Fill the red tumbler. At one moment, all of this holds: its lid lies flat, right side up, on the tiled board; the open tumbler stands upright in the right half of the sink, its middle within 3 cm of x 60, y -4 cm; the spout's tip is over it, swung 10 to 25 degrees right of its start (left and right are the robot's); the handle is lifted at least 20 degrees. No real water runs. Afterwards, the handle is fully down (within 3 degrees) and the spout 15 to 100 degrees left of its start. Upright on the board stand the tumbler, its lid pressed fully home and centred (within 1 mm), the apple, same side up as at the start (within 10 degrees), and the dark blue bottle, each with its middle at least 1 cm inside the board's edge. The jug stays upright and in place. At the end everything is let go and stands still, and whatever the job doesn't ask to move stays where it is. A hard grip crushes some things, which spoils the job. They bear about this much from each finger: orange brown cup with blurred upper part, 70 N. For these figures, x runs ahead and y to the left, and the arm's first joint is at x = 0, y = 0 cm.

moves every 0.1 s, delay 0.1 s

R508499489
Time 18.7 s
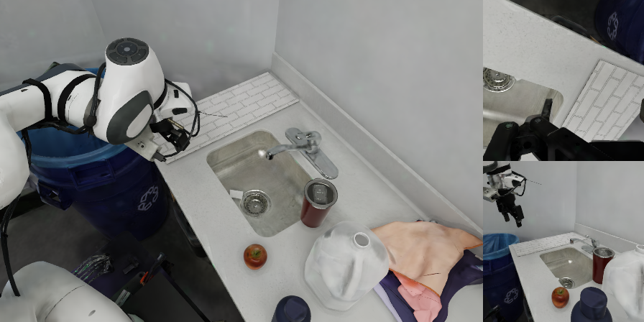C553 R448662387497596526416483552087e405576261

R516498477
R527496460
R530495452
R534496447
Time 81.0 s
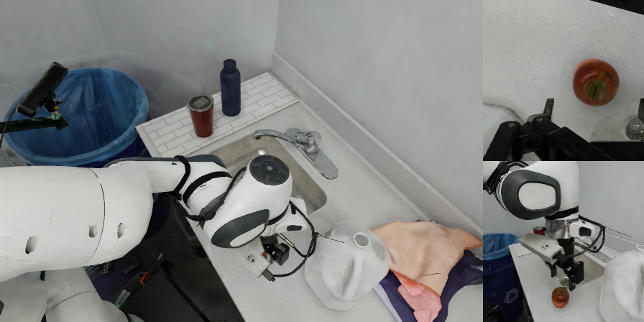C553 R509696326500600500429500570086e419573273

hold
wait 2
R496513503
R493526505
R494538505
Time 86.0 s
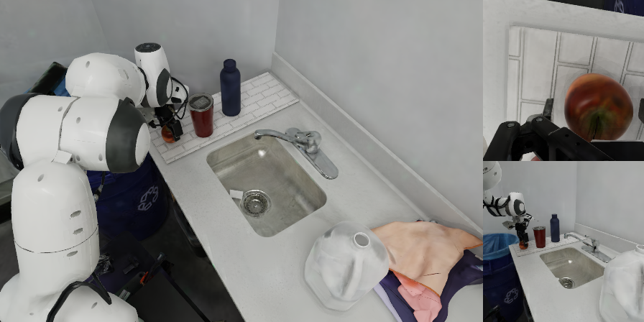C553 R435713440500600499435500576086e433593333

hold
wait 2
R500486500
R500473500
R497452497
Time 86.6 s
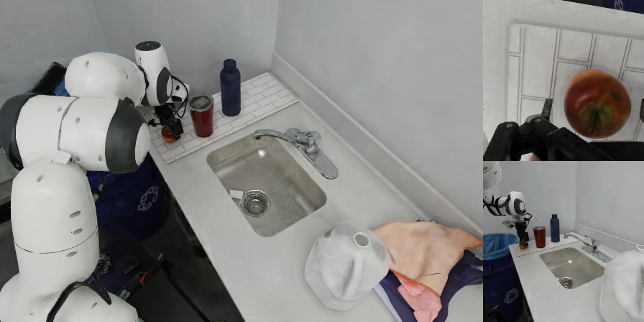C553 R436708441501600500435500576087e432591331

R494443494
R492445492
R491452491
R493469493
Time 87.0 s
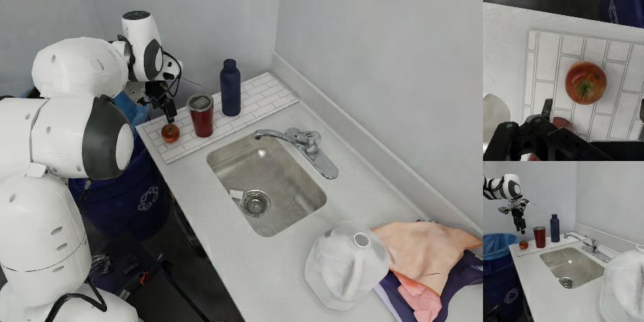C553 R433687438501600500435500576087e429586324

R495479495
R498492497
R499498499
hold
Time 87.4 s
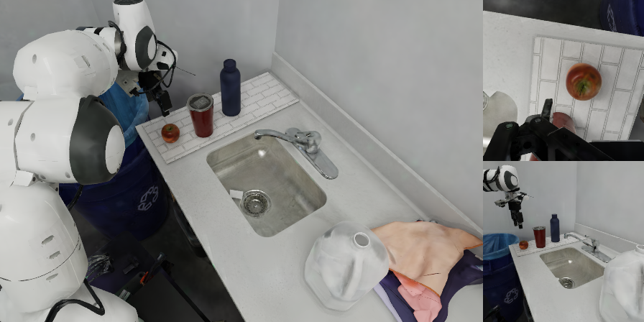C553 R432680437500600500435501576087e428583321

hold
hold
hold
hold
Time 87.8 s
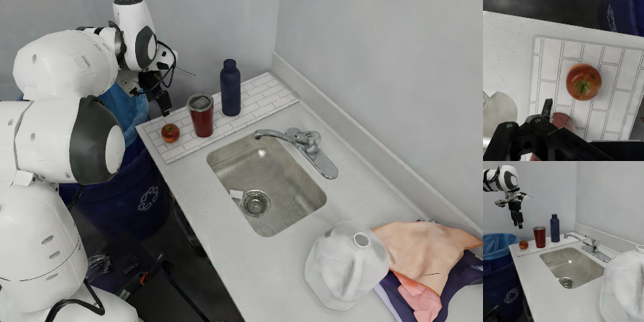C553 R432680437500600500435501576087e428583321

hold
hold
hold
hold
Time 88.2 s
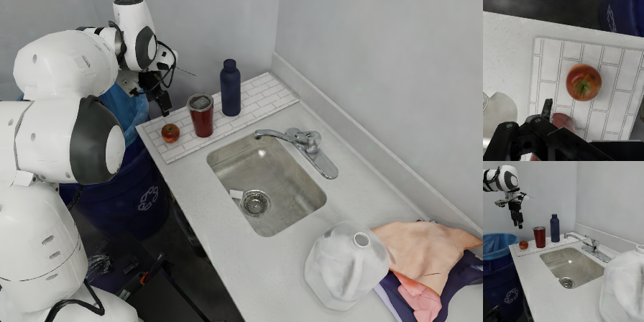C553 R432680437500600499435500576087e428583321

hold
hold
hold
hold
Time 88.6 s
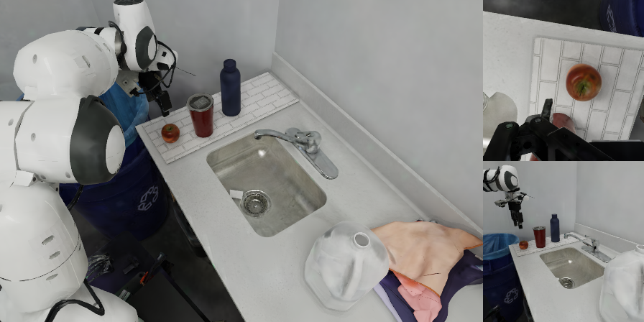C553 R432680437500600500435500576087e428583321

done
